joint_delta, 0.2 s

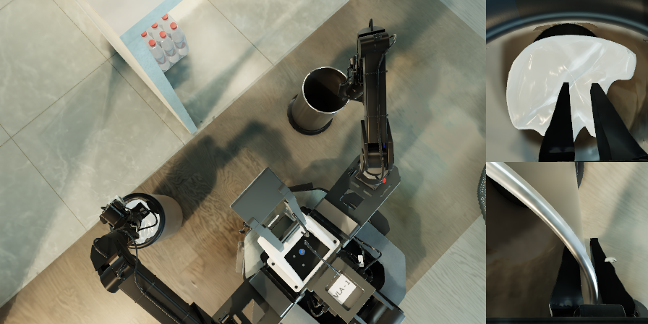R joints -49 145 -52 -21 16 15, 170 -581 254, 0 0 -100, -88 -48 0, 6. L joints -1 142 -80 -16 -1 3, 469 316 274, 38 -4 -93, -9 -100 0, 14. Camera 183 26 1405, 10 -11 -99, -73 -68 0

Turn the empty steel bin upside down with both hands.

R500500500500500500494 L502518491480501500486
